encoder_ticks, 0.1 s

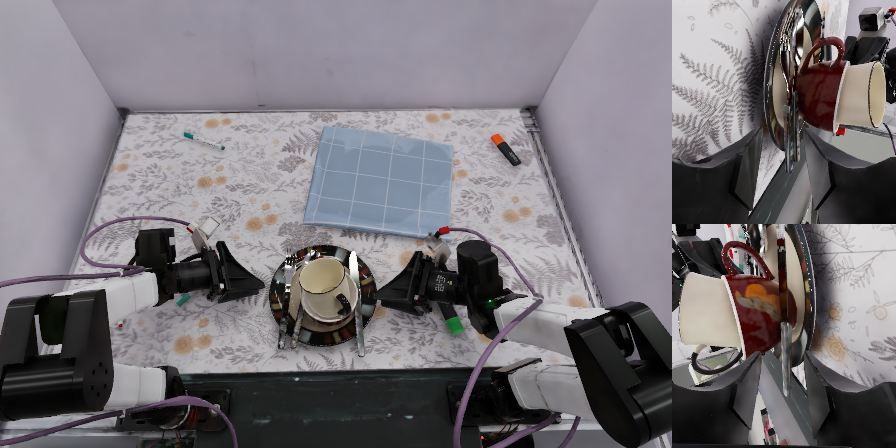R joints 19 76 12 29 -45 57, 194 -92 62, 33 85 -41, -2 -43 -90, 39. L joints 5 83 24 -2 61 -22, 222 166 59, 32 -85 -41, -4 -45 89, 38. Camera -101 15 831, 52 -2 -86, -2 -100 1
2259,2910,2190,2378,1540,2699,39,2102,2987,2326,2023,2743,1793,38

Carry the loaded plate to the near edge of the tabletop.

2147,2717,2239,2017,1469,2575,52,2204,2939,2421,1635,2745,2036,52
